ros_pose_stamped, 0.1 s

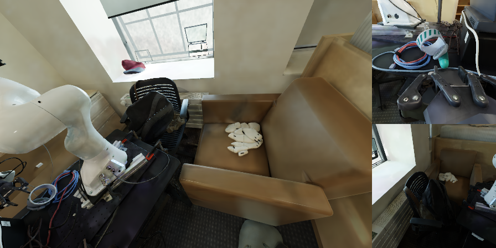R -355 303 29, 24 -88 -40, -97 -26 0, 52. Camera 15 -549 543, 52 48 -71, 52 -84 -18
pose: {position: {x: -0.3548, y: 0.3029, z: 0.0286}, orientation: {x: 0.665, y: -0.510, z: 0.434, w: 0.332}}
gripper: {position: 0.0516}

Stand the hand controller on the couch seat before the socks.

pose: {position: {x: -0.3475, y: 0.2754, z: 0.0129}, orientation: {x: 0.670, y: -0.502, z: 0.437, w: 0.327}}
gripper: {position: 0.0522}
